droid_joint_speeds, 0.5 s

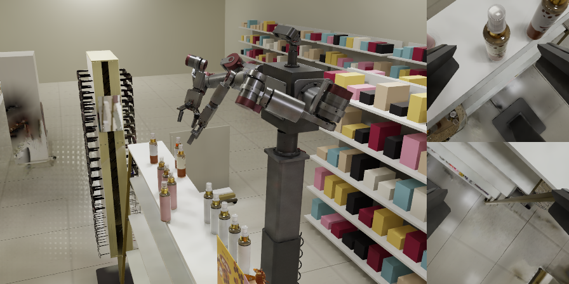R joints 136 -27 -86 -122 84 130 13, 323 -468 134, 32 1 -95, 60 -78 20, 82. L joints -25 98 15 -77 -90 61 -69, 409 -63 194, 40 -30 -87, -61 -79 0, 66. Camera 942 1675 848, -32 -88 -34, -94 34 0

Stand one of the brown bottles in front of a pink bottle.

[0.00, 0.00, 0.00, 0.00, 0.00, 0.00, 0.00, 0.00, 0.10, 0.04, 0.07, 0.11, 0.04, -0.08, 0.05, 0.20]
